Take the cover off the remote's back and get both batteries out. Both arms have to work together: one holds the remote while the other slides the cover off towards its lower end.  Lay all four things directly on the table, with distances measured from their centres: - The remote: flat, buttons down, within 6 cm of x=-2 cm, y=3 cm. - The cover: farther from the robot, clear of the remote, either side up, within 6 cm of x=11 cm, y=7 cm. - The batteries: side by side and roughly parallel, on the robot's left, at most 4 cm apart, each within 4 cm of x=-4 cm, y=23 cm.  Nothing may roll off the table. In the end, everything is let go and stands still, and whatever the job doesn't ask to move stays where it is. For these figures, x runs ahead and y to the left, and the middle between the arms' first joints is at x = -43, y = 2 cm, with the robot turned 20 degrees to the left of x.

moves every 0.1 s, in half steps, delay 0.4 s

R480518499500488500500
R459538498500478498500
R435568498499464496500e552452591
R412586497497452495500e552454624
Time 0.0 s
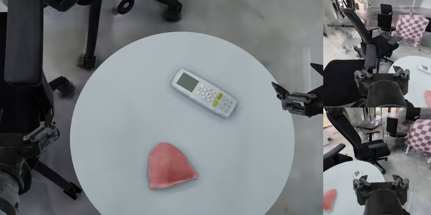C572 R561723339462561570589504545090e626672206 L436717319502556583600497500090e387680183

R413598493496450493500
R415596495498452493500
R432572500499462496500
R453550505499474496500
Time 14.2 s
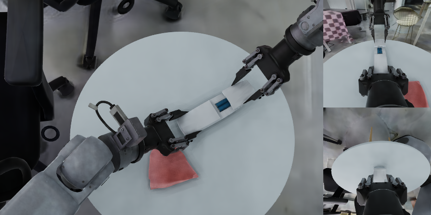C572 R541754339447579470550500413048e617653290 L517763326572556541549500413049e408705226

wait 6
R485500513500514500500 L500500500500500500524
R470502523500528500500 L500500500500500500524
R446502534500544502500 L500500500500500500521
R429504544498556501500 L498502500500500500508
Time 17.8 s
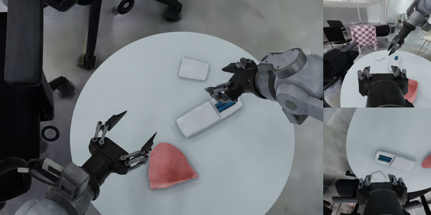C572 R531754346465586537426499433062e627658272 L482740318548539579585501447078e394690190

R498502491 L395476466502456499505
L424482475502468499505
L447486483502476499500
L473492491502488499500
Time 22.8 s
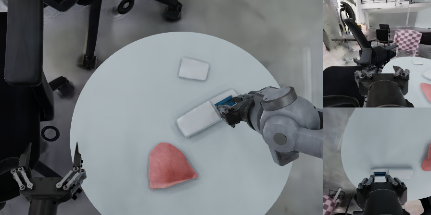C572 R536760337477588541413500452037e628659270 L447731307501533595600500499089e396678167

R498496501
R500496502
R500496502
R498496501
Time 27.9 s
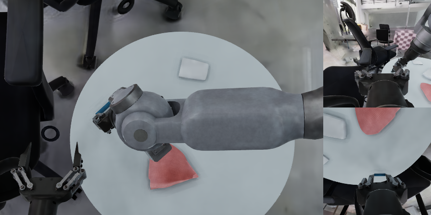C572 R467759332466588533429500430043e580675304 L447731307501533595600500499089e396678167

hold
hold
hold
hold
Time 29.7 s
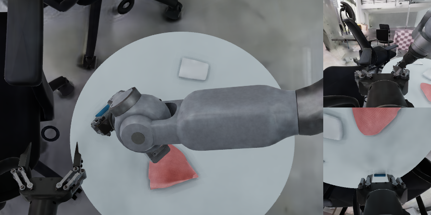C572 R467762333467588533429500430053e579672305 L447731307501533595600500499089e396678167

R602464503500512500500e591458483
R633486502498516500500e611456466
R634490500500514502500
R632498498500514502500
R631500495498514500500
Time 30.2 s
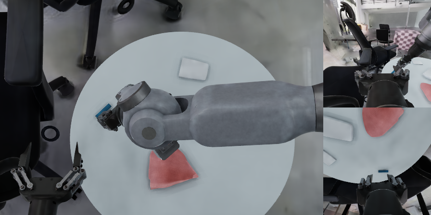C572 R479754334469588535425501433053e589667303 L447731307501533595600500499089e396678167

R625502496498514500500
R618504496500512500500
R610512496500512500500
R604518497498512500500
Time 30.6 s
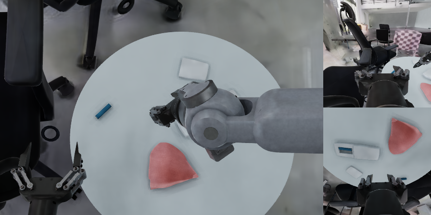C572 R506752335473588539419501442053e610659293 L447731307501533595600500499089e396678167

R581520497498510501500
R563520497498506500500
R533514498
R513508499e505506487
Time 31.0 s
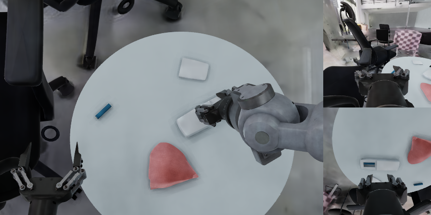C572 R529754336476588541414501449053e624652281 L447731307501533595600500499089e396678167

R500504498e502508492
hold
hold
hold
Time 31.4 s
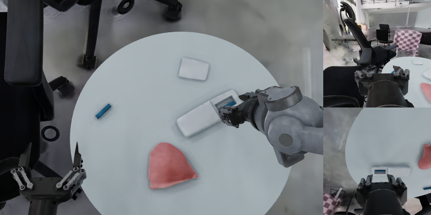C572 R537756335478588541413501451053e628649275 L447731307501533595600500499089e396678167

hold
hold
hold
R498514500
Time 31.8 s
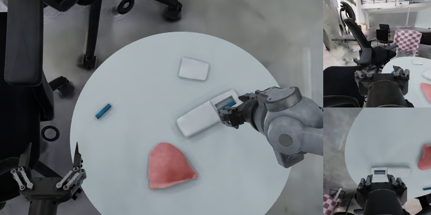C572 R537756335478588541413501451053e628650275 L447731307501533595600500499089e396678167

R497528497
R497530495
R499524496
R500512498500500500483
R500506498500500500483
R500502498500500500488
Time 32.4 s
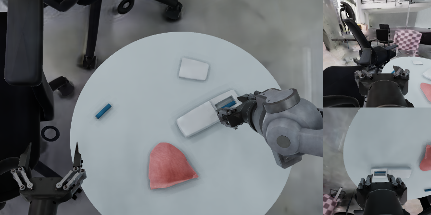C572 R537760335478588541413500451053e627651275 L447731307501533595600500499089e396678167

R501502496500500500494
R501504496500500500494
R501504496498500500494
R501492496498500500504
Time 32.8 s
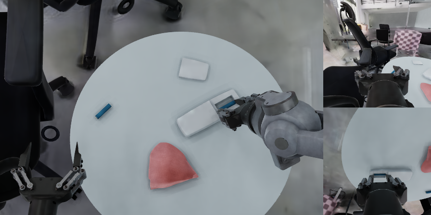C572 R536761335477588542412500452043e627652276 L447731307501533595600500499089e396678167

R501480496
R498462500
R495448505
R492464506
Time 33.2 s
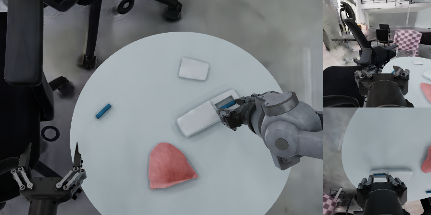C572 R537761335478588541412500452043e627651275 L447731307501533595600500499089e396678167

R495484505
R495494503
R496494501
R496494501
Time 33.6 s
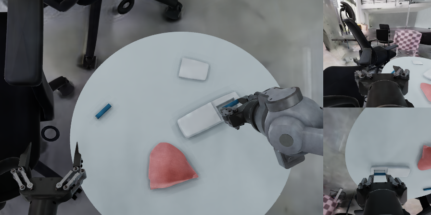C572 R537755335478589541412500452043e628649274 L447731307501533595600500499089e396678167

R497494503
R499496504
hold
hold
hold
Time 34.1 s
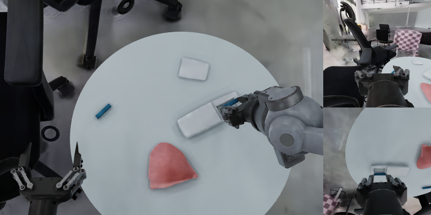C572 R537754335478589541412500452043e628649274 L447731307501533595600500499089e396678167

R476496498500496500500
R453494497
R416492492500490502500
R393492490500486500500
R379494489502484500500
R374498492502486500500
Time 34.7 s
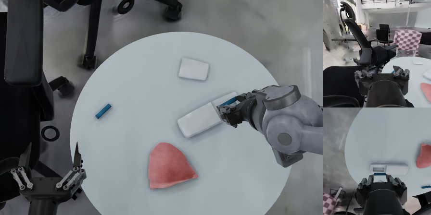C572 R533754335477588541413500451043e626651278 L447731307501533595600500499089e396678167

R377504490500486500500
R376504492500484500500
R380506493500486500500
R380506495500486500500
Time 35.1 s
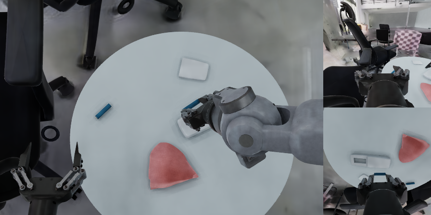C572 R509752332473588539418500442043e613659289 L447731307501533595600500499089e396678167

R400516496500488498500
R420524499500492498500
R451538500
R469548499500496498500
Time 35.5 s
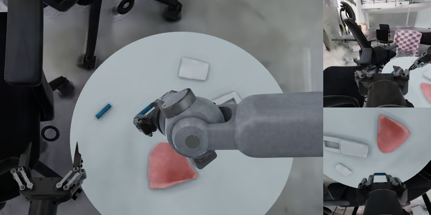C572 R483753329468588535425499433043e596667300 L447731307501533595600500499089e396678167

R490542500
R498530500e488496507
R502516500e494490509
R502508500
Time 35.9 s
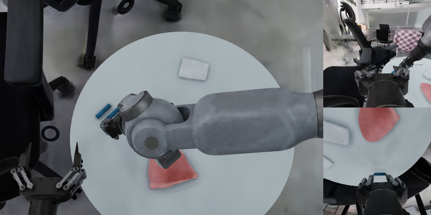C572 R471758329467588534429500430043e583671304 L447731307501533595600500499089e396678167

hold
hold
hold
R500502500500500500514
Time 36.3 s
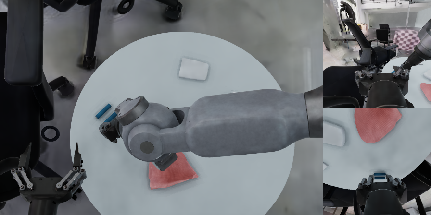C572 R471762329467588534429501430043e581672305 L447731307501533595600500499089e396678167

R500502500500500500511
R500502500500500500508
hold
hold
hold
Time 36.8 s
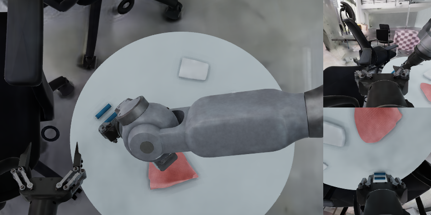C572 R471762329467588534429501430052e581672305 L447731307501533595600500499089e396678167

hold
R505480495
R511460490
R531434483501500502510
R549420475505500505510
R572420466506498508518
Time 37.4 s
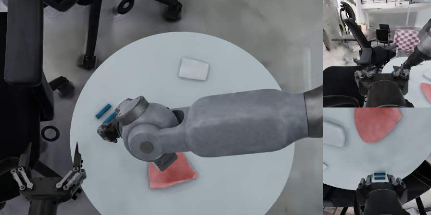C572 R471762329468588534429501430053e583671305 L447731307501533595600500499089e396678167

R582424460508498510513
R583434463508498510520
R576440461506498508514
R557454471505500505513
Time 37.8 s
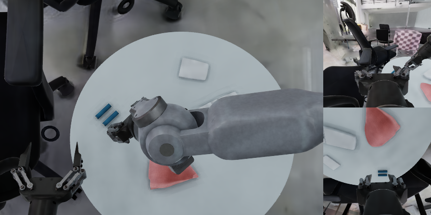C572 R481748325465587536428501430065e595665301 L447731307501533595600500499089e396678167

R536466478503498505507
R515482487
R505492495
R499496498
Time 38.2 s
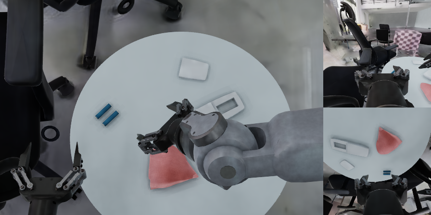C572 R497737320461583541428501430086e612657293 L447731307501533595600500499089e396678167

hold
hold
hold
hold
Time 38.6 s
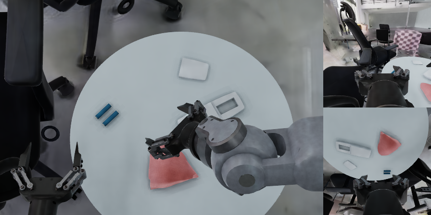C572 R499735318460582541429500430090e616655289 L447731307501533595600500499089e396678167

hold
hold
hold
hold
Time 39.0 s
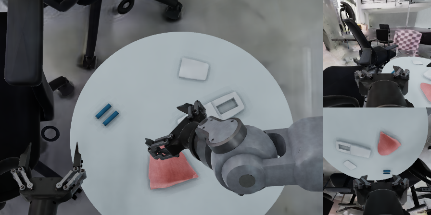C572 R499735318460582541429500430090e616654289 L447731307501533595600500499089e396678167

hold
hold
hold
hold
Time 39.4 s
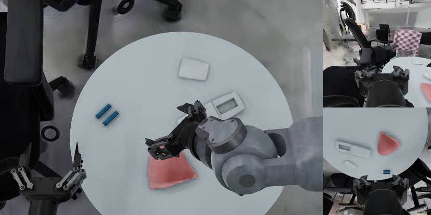C572 R499735318460582541429500430090e616654289 L447731307501533595600500499089e396678167

hold
hold
hold
hold
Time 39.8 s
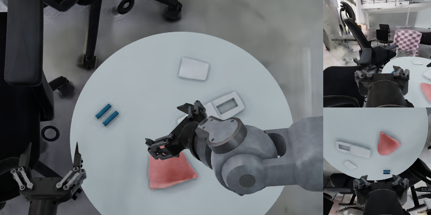C572 R499735318460582541429500430090e616654289 L447731307501533595600500499089e396678167

done
